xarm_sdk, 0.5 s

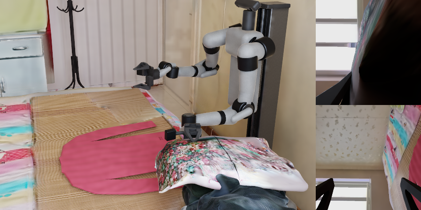R 501 -186 311, 96 28 2, 2 0 -100, 88. L 451 439 224, 32 95 -2, 0 -2 -100, 36. Camera 1014 1651 910, -30 -88 -36, -95 33 0
right.set_servo_cartesian([500.7, -185.7, 311.2, -88.9, -0.5, -73.6])
right.set_gripper_position(835)
left.set_servo_cartesian([450.5, 439.3, 223.7, -91.2, -0.4, -18.5])
left.set_gripper_position(340)

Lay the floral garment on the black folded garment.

right.set_servo_cartesian([500.7, -185.8, 311.3, -88.8, -0.5, -73.6])
right.set_gripper_position(850)
left.set_servo_cartesian([451.0, 438.7, 219.0, -92.3, 0.1, -19.0])
left.set_gripper_position(0)
